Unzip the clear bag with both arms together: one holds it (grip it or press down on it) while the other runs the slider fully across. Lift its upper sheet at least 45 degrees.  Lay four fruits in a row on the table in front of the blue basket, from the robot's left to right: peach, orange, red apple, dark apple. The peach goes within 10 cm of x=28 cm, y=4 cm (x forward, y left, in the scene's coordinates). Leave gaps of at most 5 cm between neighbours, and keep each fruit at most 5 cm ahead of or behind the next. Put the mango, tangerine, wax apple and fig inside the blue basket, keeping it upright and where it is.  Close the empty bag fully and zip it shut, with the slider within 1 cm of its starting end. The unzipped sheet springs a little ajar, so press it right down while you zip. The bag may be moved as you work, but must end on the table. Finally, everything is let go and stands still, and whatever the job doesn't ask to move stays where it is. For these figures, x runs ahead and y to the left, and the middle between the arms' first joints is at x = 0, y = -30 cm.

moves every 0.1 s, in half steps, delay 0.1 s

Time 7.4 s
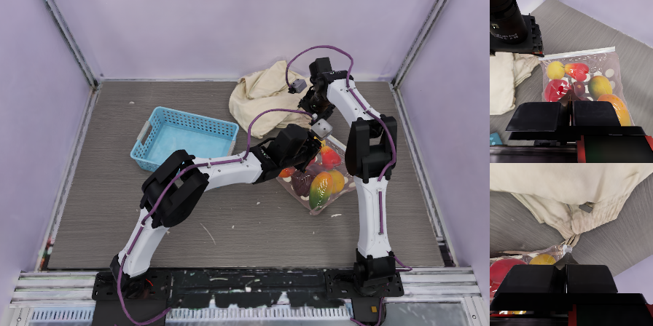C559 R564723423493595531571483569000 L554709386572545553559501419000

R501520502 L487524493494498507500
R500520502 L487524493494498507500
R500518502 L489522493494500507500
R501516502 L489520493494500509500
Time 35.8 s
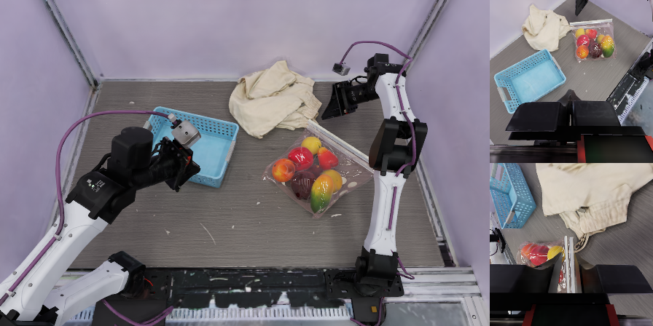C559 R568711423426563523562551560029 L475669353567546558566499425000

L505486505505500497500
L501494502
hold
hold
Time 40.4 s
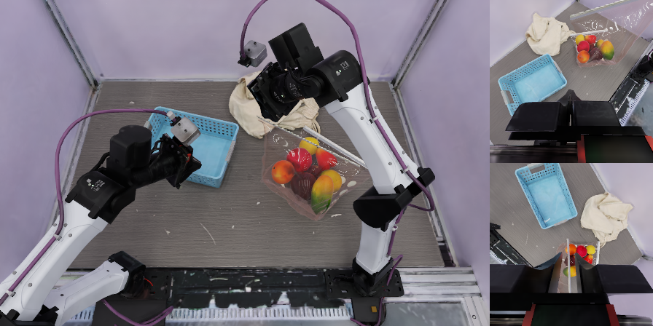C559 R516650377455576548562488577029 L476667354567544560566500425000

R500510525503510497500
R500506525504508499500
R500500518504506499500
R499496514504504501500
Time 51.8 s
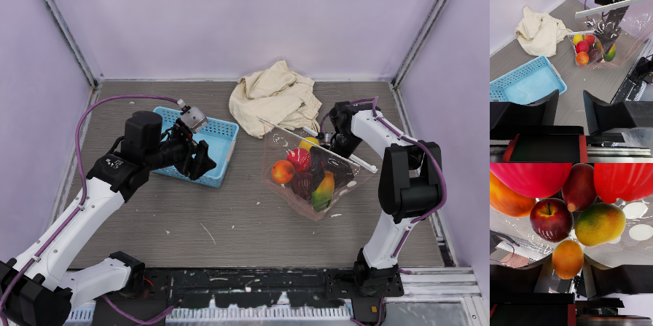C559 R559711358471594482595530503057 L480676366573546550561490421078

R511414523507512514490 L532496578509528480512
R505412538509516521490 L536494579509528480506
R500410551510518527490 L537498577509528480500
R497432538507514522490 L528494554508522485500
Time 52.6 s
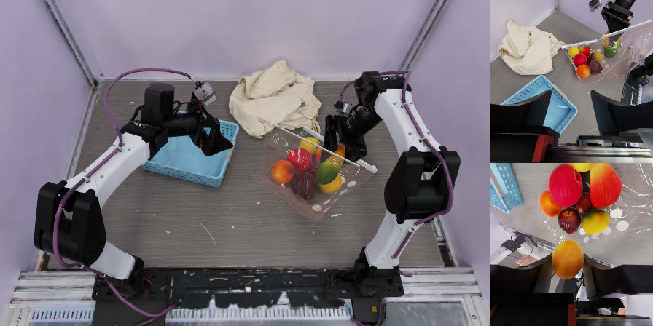C559 R561692370457591499590542497057 L490680387587536535543481412089

R469468585508526535490 L537518573500526484500
R467476584507528537490 L538512569502526484500
R460486595512528536490 L546506565502526482500
R456496604516528537490 L552506558500526482500
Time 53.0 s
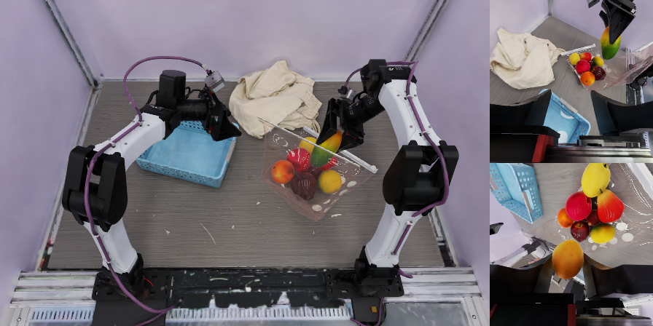C559 R557687381446584508583555489057 L498685401593529524531477408089

R453500606516528537490 L557508551498526483500
R443506605518528537490 L569504529498524485500
R436514600517526539490 L582500508496524484500
R434518593516524537490 L585496488495522486500
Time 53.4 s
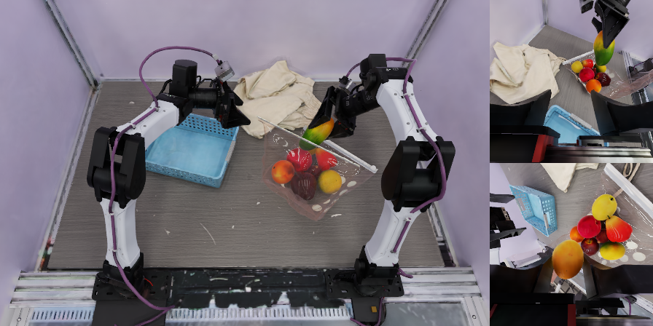C559 R553688391439576521575564484057 L506687410596523516522476405089

R440510574513518530490 L564492489497518489500
R446502569516514529490 L549494492498512491500
R454500561514512526490 L536496495498508493500
R457500555513512524490 L534498496497506495500
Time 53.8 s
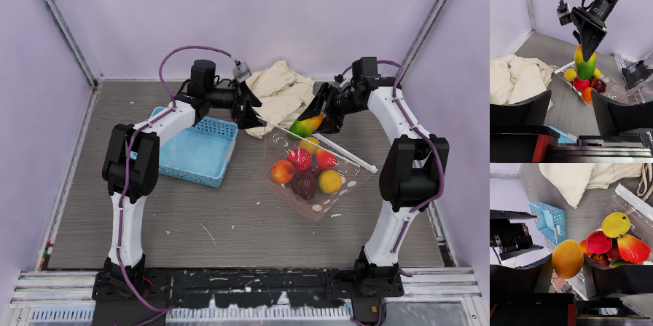C559 R546691400434568532565573481057 L518687408598518508512476404089

R459498550511510521490 L534500494497506495500
R462498544510506519490 L531504493497506497500
R468498537508504518490 L524504496
R471500534506504516490 L519504499
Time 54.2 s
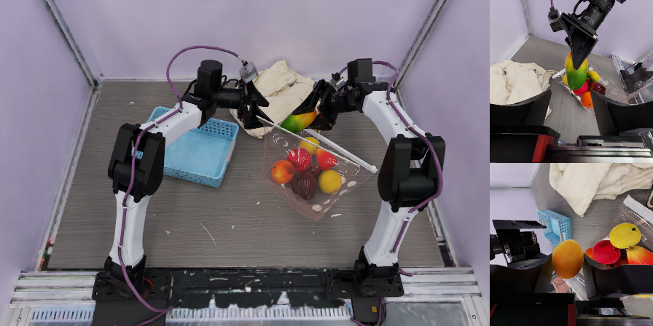C559 R542691405432563538560577481057 L523686407599516505509476403089

R472506530504504516490 L516504500498502500500
R470508528504502516490 L518506500
R473510526505502514490 L516508500
R478508521503500513490 L512510503
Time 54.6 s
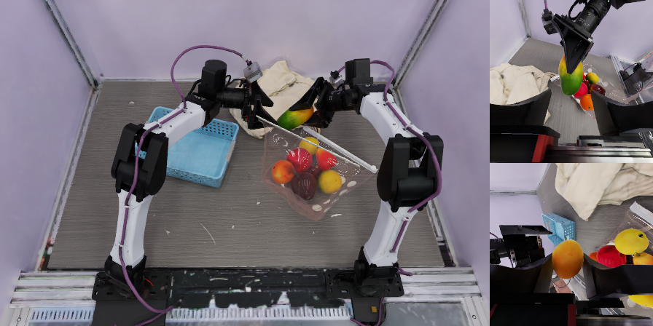C559 R540691407431560541557580480057 L526686407599515503507477403089

R483508518503500511490 L505508503
R484506515504498509490 L500508506
R485508513502498509490 L499508506
R485506511502496509490 L499508506
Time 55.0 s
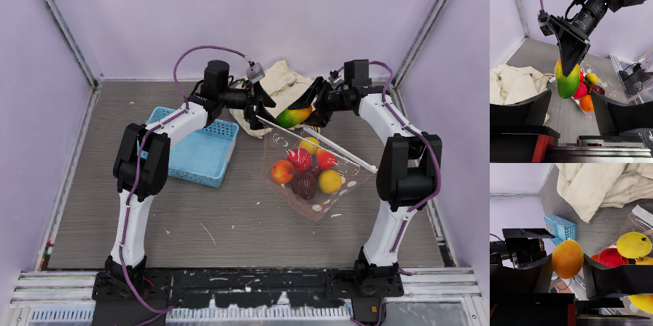C559 R540691408431558542556580480057 L527686406599515503506476403089

R485506511502496509490 L499508506
R488506507500496506490 L499508506
R491504504 L499508506
R495498503 L497506503
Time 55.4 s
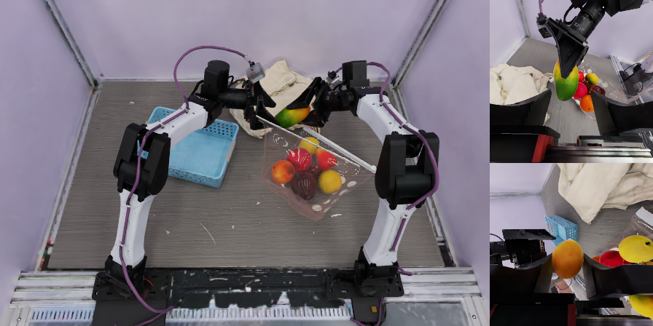C559 R538692409429557541554582481057 L527686407599515504507476403089

R500496502
hold
hold
hold
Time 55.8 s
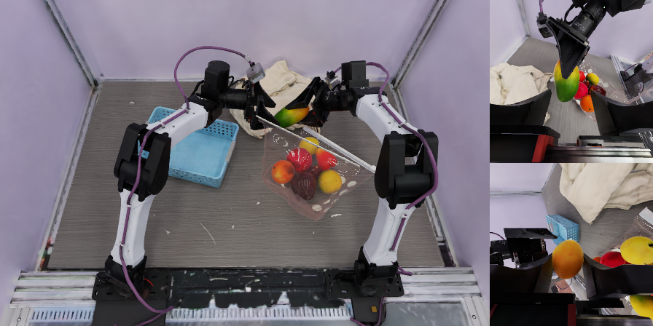C559 R538692409428556541553583482057 L527687407599515504508475403089

L511516507
L521530515
L537532515
L548530508
L548514497
L544498497
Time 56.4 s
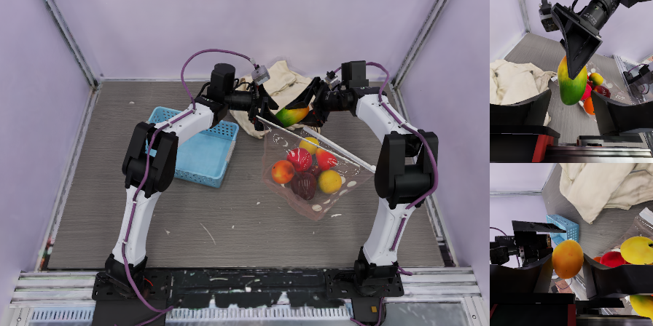C559 R538692409428556541553583482057 L532693409599517504508473404089

L535490498505502495500
L528492503505500495500
L524498504
L526502502
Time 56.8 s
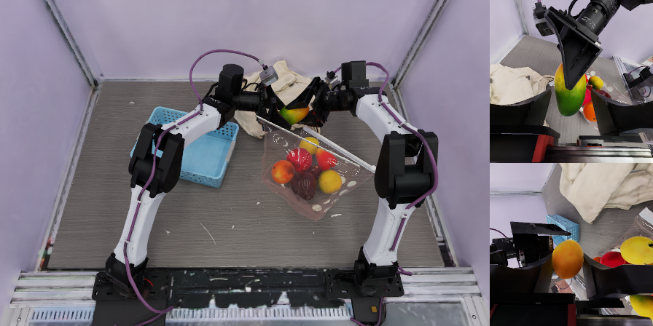C559 R538692409428556541553583482057 L536692409599516503508474404089

L527498500
L527496498
L523494499
L516494500
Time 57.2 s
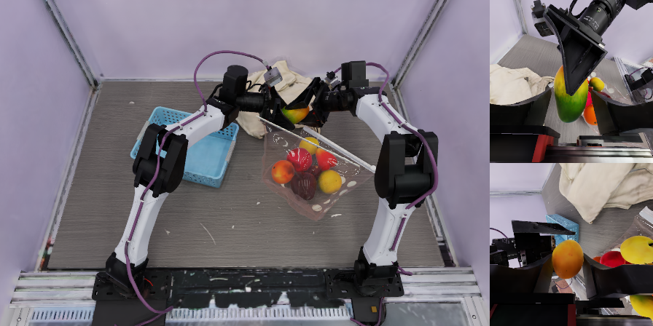C559 R538692409428556541553582481056 L539693409599516504508473404089

L512496501
L508496500
L508496500
L509496498
L507496498
L507496498
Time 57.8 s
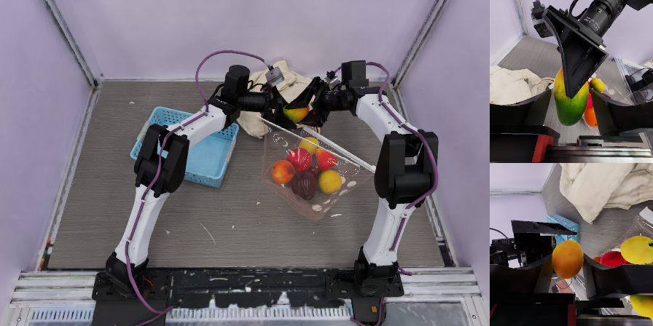C559 R538692409428556541553583481056 L540693410599516504508474404089

L504498499
hold
hold
hold
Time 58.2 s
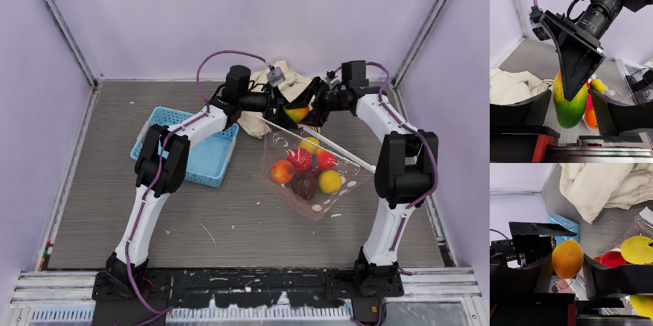C559 R538692409428556541553583481057 L541692409599515504507475403089

L500502500498500501460
L498502500498500501460
L498502500498500501463
L499500498498502500475
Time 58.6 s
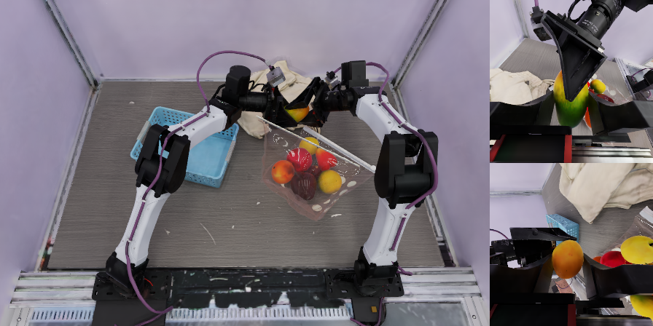C559 R538692409428556541553583481056 L541692410599515504508476403066

L499500498498502500476
L499500498498502500476
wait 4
R500498500502500500523
R500498502502500500523
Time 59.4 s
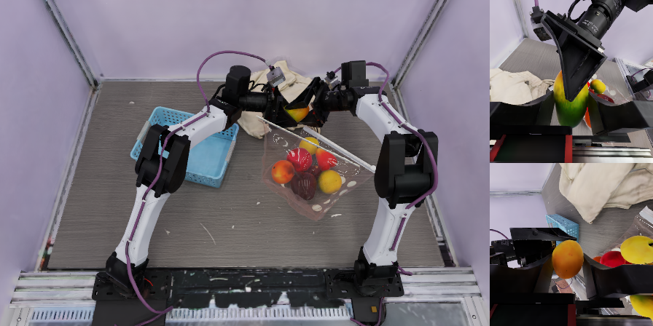C559 R538692409428556541553582481058 L541692410599515504508475403066

R500498500502500500520
hold
hold
hold
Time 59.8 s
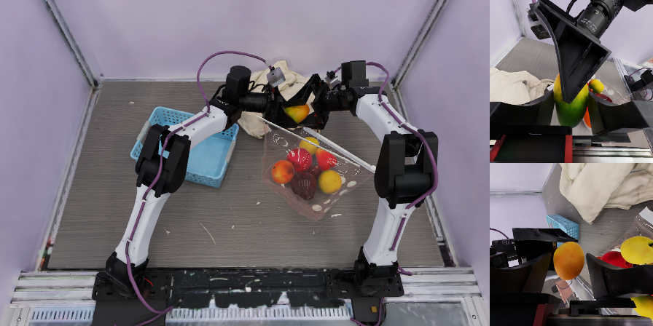C559 R538692410428556541553583482078 L541693409599514503506474404066

hold
R520484486
R540470473
R558456459501496496500
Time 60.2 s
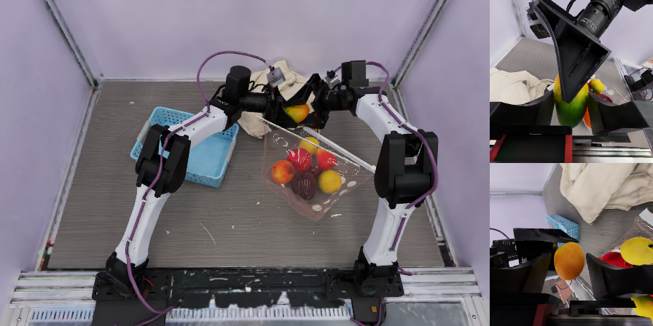C559 R539692410428556541554582482078 L541693409599514503506474404066

R571440446506490493500
R561442435512478486500 L471496501501498504490
R548450432517466482500 L440492500500496508490
R527464441514468485500 L439492497500498508490
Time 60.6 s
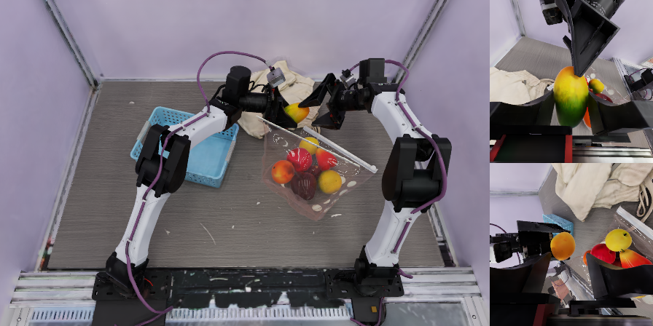C559 R550687405431560542560579487078 L540694409599516503507473404066

R519482439512468486510 L417486494501496515490
R517492438512470486510 L410472490503496519490
R521492439514468485507 L404470480502498525490
R523494440516468483500 L399476475501498529490
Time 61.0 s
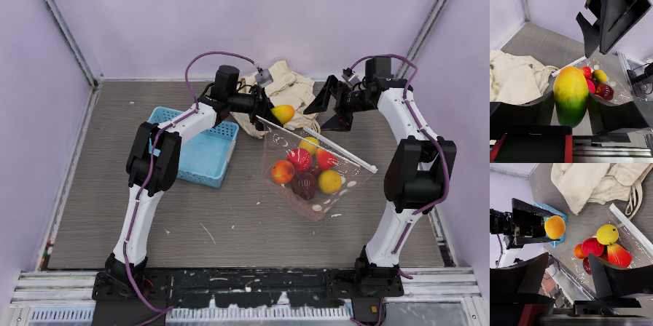C559 R554689400432564535568573500088 L527696411597525506513471405066

R524498438516468483500 L397490474498496533490
R524502438516470483500 L397502474495494536490
R526508436515470481500 L397504474497494538490
R526514436513470481500 L395498474497494538490
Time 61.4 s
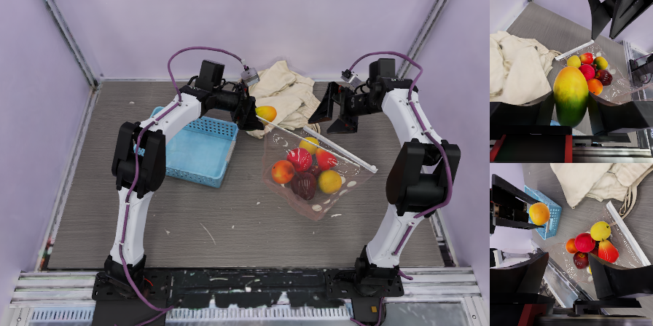C559 R556689396432566532572567515088 L515698409592538507519470406066

R529516439512472478500 L395486476501494537490
R529518439512472478500 L393480475502494535490
R530520437512472478500 L391478475502494535490
R530518437512472478500 L393480474502494535490
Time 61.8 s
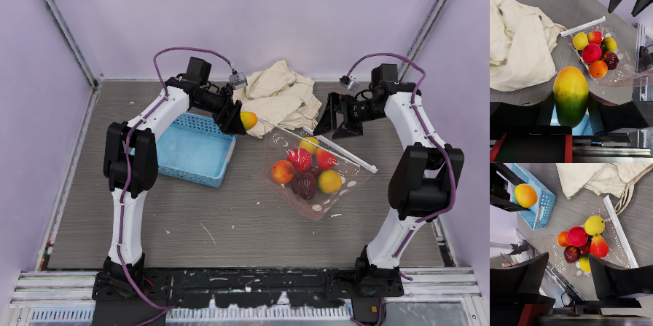C559 R561693390435570529576557532088 L498701407583556509529471409066

R530518437512472478500 L393486474501494537490
R530518437512472478500 L394492472499494539490
R530518437512472478500 L398494473499496537490
R530518437512472478500 L398498473499496537490
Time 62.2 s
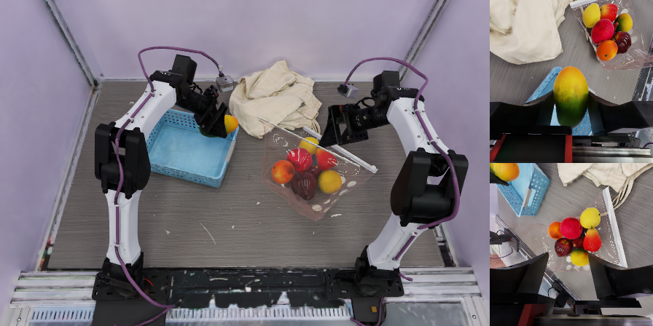C559 R564696385438574527576547545088 L485703405573568510536474411066

R532518438512472478500 L398504471499496537490
R532520438512474478500 L401504469499494537490
R530522437510474478500 L401512467499494539490
R530522437510472478500 L402524461497494538490
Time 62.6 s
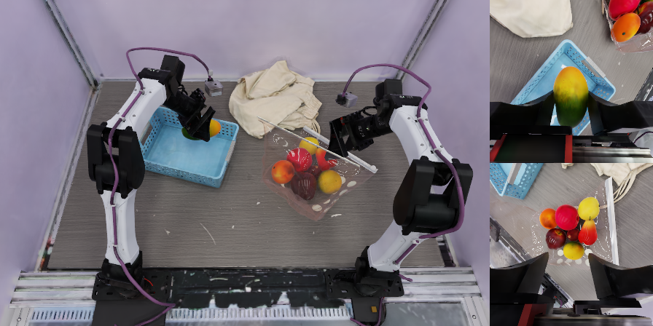C559 R568699378444579525573534559088 L470706404559580511544480413066

R529522443512472478500 L402534461494494540490
R528526445512472478500 L412546464494494540490
R525526449511474480500 L425548469495496538490
R521524458511478482500 L439546472496496534490
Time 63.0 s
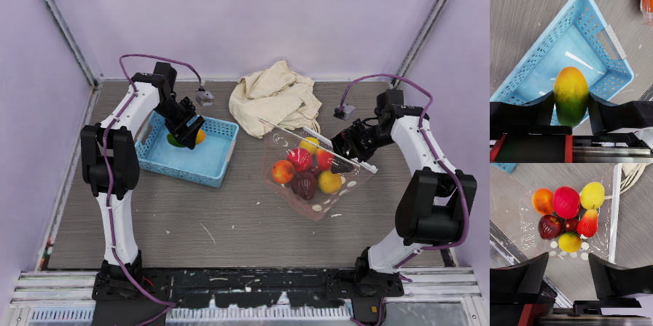C559 R572703371449583523568522570088 L458715400543590509550484415066

R518520467510480484500 L451534482501498529490
R515512475505488489500 L464518489503498521490
R507518479505486489500 L475512492503500513490
R501524480505486489500 L485506494504500507490
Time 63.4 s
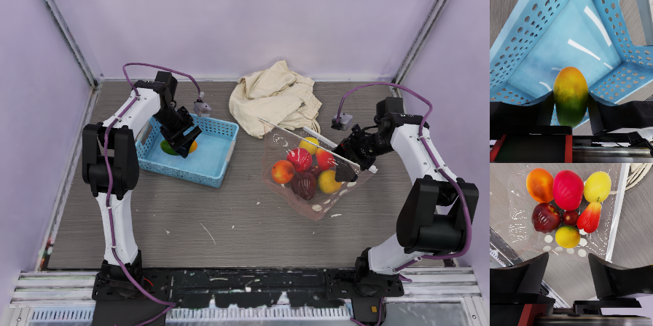C559 R574705370452585524563513577088 L453720398534594508553488416066

R497528479505486489500 L490510491503500505490
R497524481505486489500 L490512489
R494520484507486489500 L490508489
R493518486504488491500 L492506490
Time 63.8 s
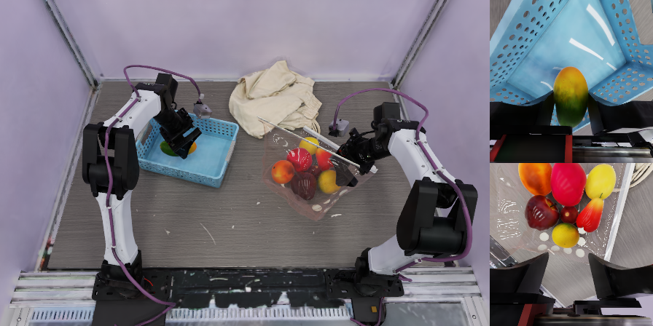C559 R574709369456586525559507580088 L452722399533594509553490416066

R494512484501492494500 L492510490
R496506484501494496500 L493514488
R496504483 L493510488
R495504480 L491508487
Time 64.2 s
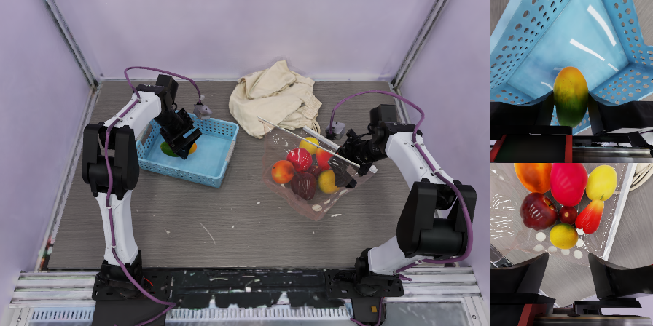C559 R574710369457587526557504582088 L452723399533594510553490416066

R495502480 L491504487499502504514
R495502480 L491502487499502504514
R494502482 L491502485499502504513
R496502484 L491502485
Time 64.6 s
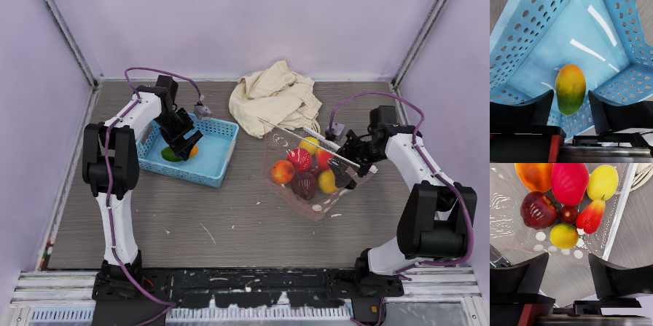C559 R574710369457587526556503583088 L452724399533594510553491415079

R497502487494500500500 L493500488
R499504489 L496494493
R500502494 L498488500
L498488500
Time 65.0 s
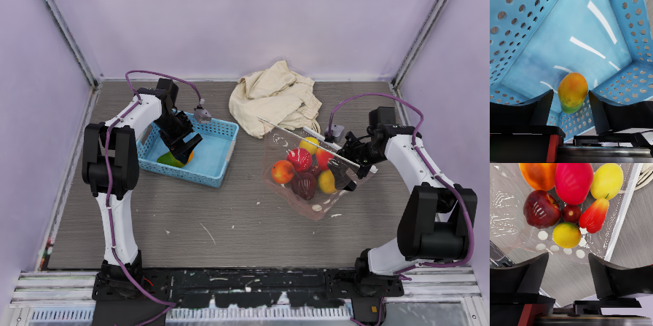C559 R574710367457587524556504583088 L451725397532595509552490415079

L500492500
hold
hold
L500504498
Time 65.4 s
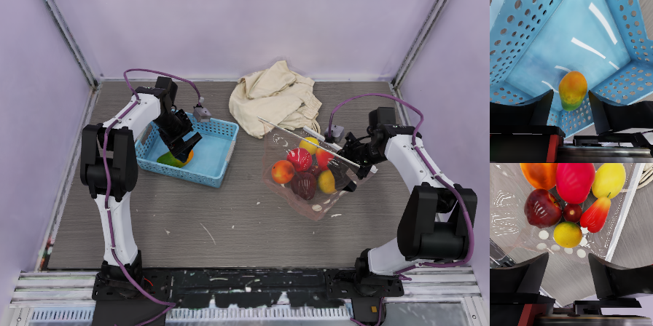C559 R574710367457587524556505583088 L451723397532594510552492415079

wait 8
R493516511504500499500 L504474501
R486530521508500500500 L506444501
R486534523510500500500 L508434502
R485544519504502501500 L507414506
R484546517 L505410497
R484542515 L504416493
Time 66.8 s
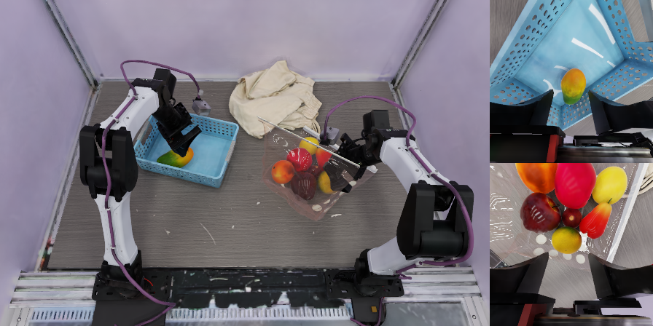C559 R571715369457586526555502584088 L452714399532594511552492415079

R485538509 L502422490
R492528508500504500500 L501434486494498500500
R494524509 L502442484494498500500
R495522505 L503450488
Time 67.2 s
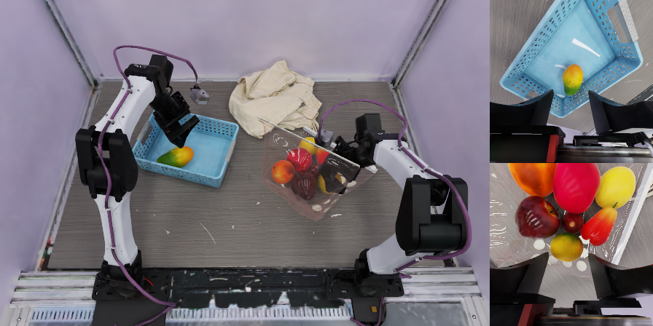C559 R569719370457587526555502584088 L452703400532594512552493415079

R496522501 L503466488494498500500
R498520500 L503474488494498500500
R496522501498502500500 L504486491494498500500
R494526500 L504496493494498500500
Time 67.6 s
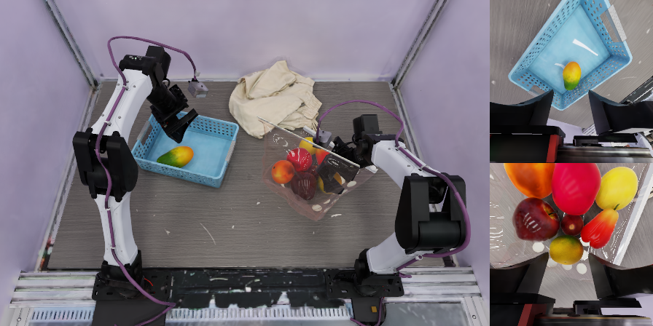C559 R568720370457587526555502584088 L451697399532594512552493415079

R494528499496502501500 L505502497494498500500
R495526497 L506502500
R497524495496504501500 L506502501
R497518497 L506504501
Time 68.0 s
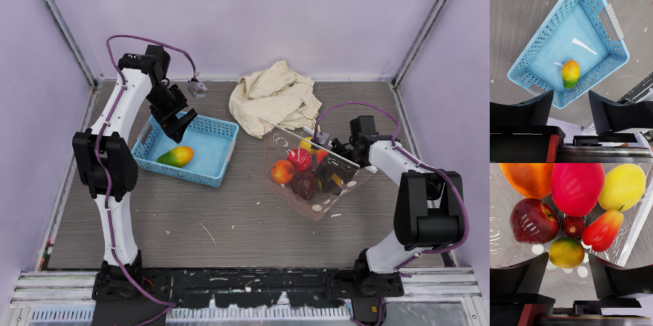C559 R567723370457587525555503584088 L451697398532594511552492415079

R497516497 L506508501
R499514498 L504510501
R500512498 L504506499
R501512496
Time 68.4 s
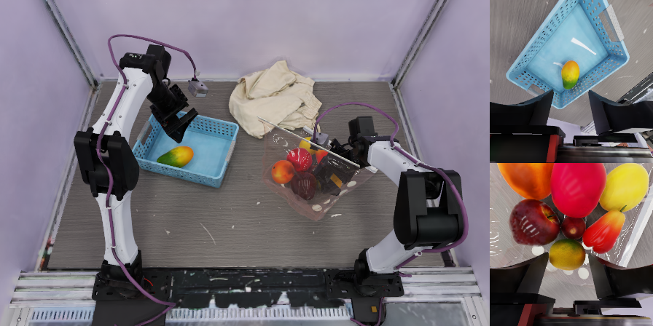C559 R567723370457587525555504583088 L452698398531594509553491416079

R501512496
R501510496
R500506498
hold
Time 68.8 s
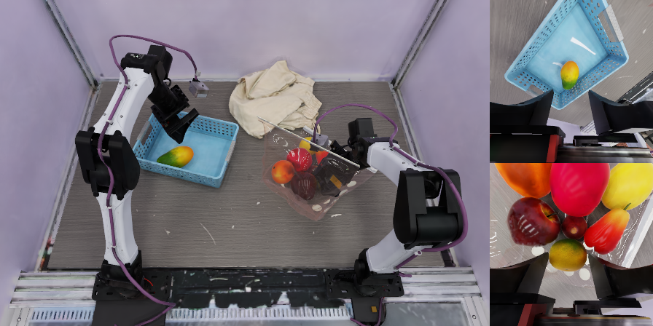C559 R567725370457587524556505583088 L452698398531594509553491416079

hold
hold
hold
hold
R500500500500500500462
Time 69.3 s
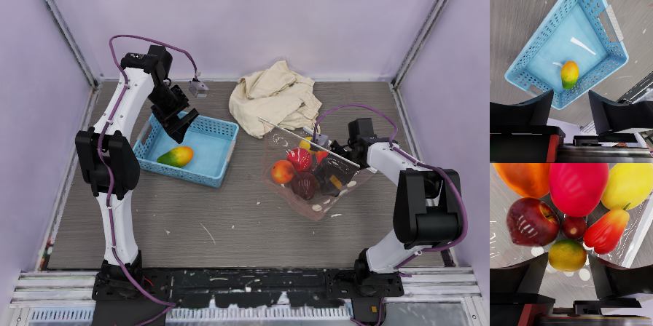C559 R567725370457587524556505583088 L452698398531594509553491416079

R500500500500500500462
R500500500500500500473
R500500500500500500476
R500500500500500500476
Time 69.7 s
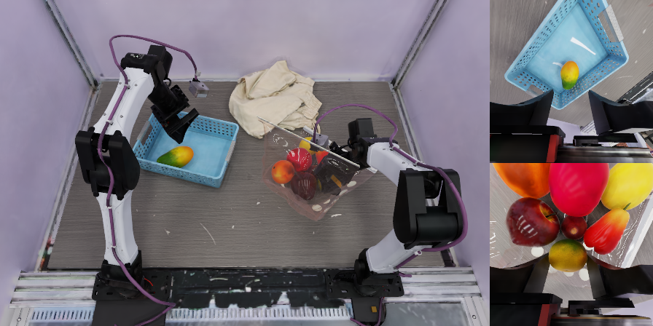C559 R567725370457587524556505583075 L452698398531594509553491416079

R500500500500500500476
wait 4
R505478497 L520478503497490487511
R512454493 L540458504492482475511
R508426502504494509490 L554454505487476468508
R500398516510488517490 L562470499481474462500
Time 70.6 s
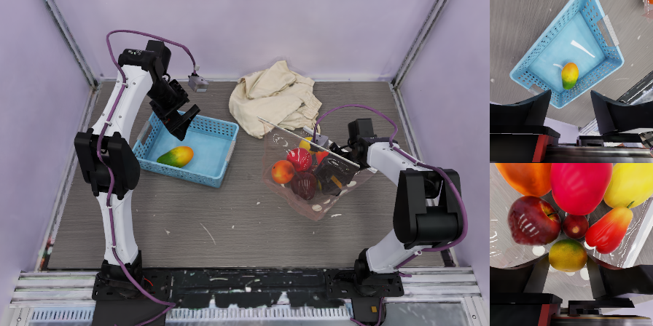C559 R567724368457588521556507582075 L455690401536592515557491418089

R493382529517486525490 L559496488472476464500
R474384537519482531490 L557508485469478466500
R460392535518478535490 L558504492474478465500
R449396539518478537490 L561500496478478464500
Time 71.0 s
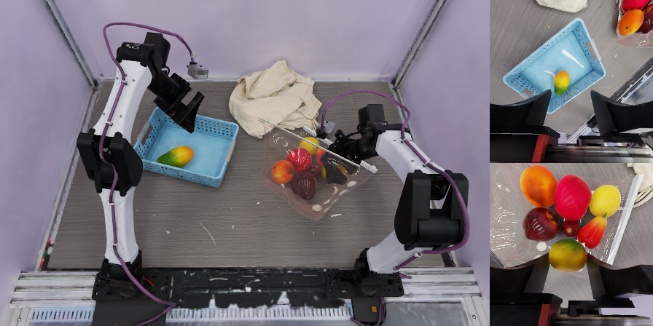C559 R567712374450583525553506585075 L460689400546588512563477426089

R458420529513482532490 L549500500482484471500
R453434532510482533490 L552500505485484469500
R446440534510482533490 L555502503483484467500
R437432546514480536490 L560502507484482465500
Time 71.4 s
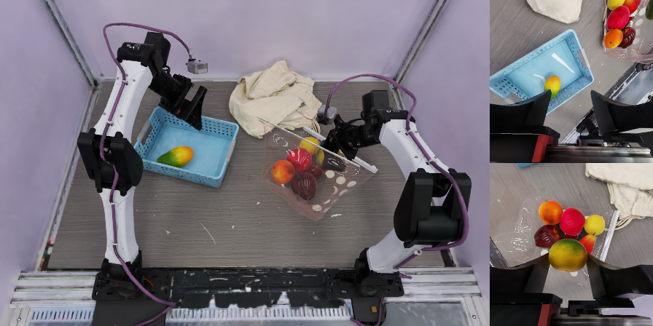C559 R561702380437574526545508589075 L466687400556582512567464435089

R429424554519478540490 L565500506482482463500
R418422556520478542490 L566490506485480461500
R414424555520476542490 L566480506487480460500
R413424559520478542490 L565472506489480460500
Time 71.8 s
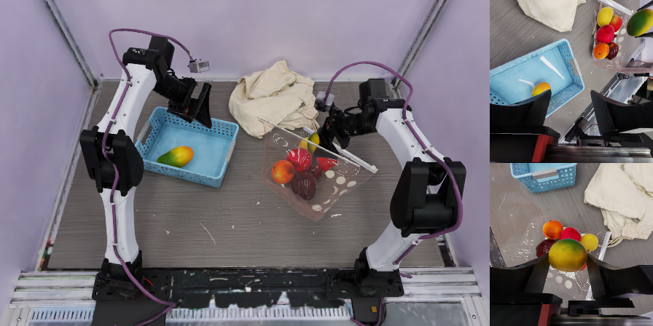C559 R553696388426563525537508593075 L473690400564576510568449447089

R413422561520478542490 L564458508492482459500
R413422561522480545490 L564450508494482459500
R434434543518484535490 L550454506498488467500
R436432542518484535490 L549458502496488466500
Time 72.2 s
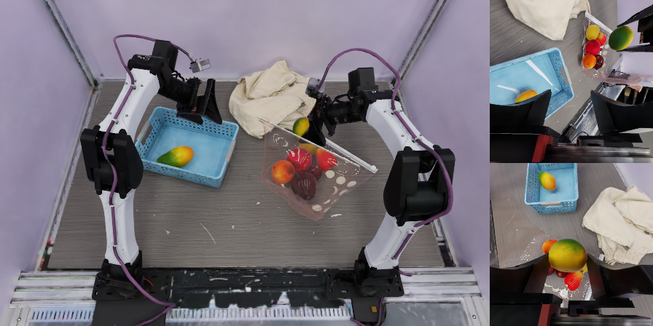C559 R543691395417551523530507595075 L479689401572568513566439457089

R433426547519484538490 L549458502494488466500
R424420557521480540490 L553456501493486461500
R414420557522478543490 L557452504492486459500
R412418554524478543490 L557448504492486457500
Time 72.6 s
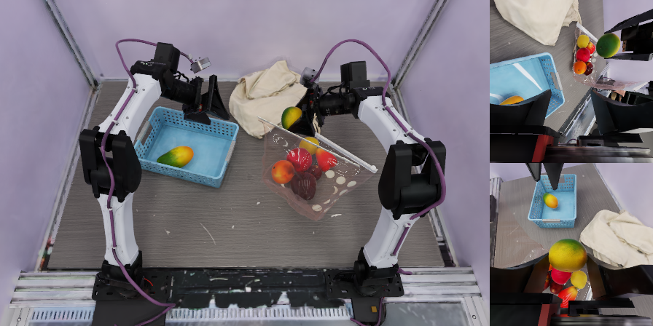C559 R535687402410538521525505597075 L485687401578561515562429467089

R416418549524480543490 L556444506494488457500
R440426535520484534490 L560440507491486454500
R464436522519488523490 L566436506490484450500
R485444511515490516490 L573434506487484445500
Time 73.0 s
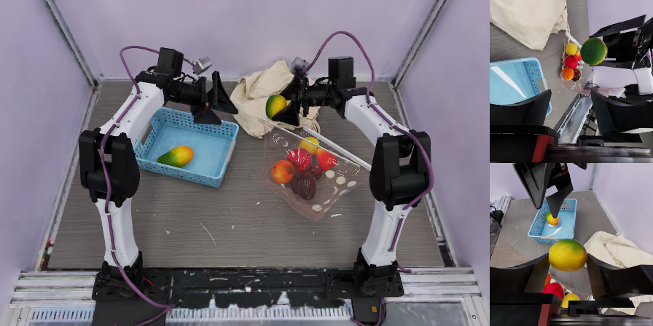C559 R524683409404522517518503598075 L493684402586548520551416481089

R491452504514492512490 L573432506489486446500
R493458502510492509490 L558432508495490453500
R496464501511492507490 L549434510499494461500
R496468501509494506490 L539440508504496468500
